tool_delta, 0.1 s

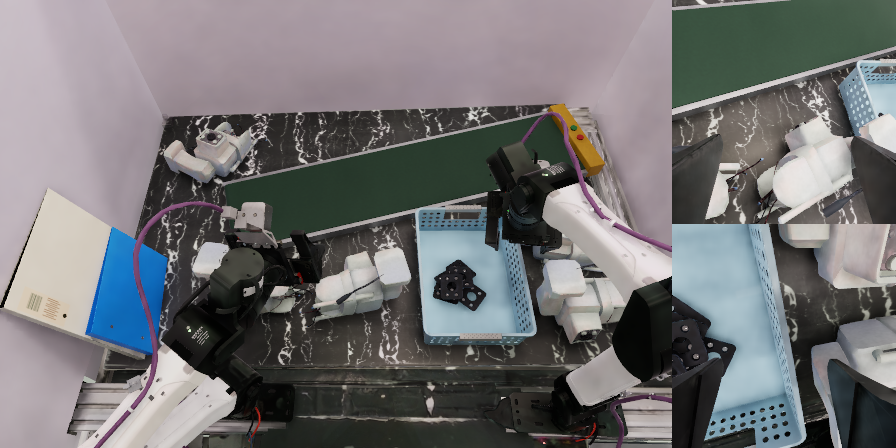R 318 834 458, 24 92 32, 96 -19 -20, 77. L -110 737 410, 31 28 91, 92 -31 -22, 92. Camera 968, -4 85 52, 100 5 0

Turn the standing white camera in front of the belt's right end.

R529528496516496501501 L500500500
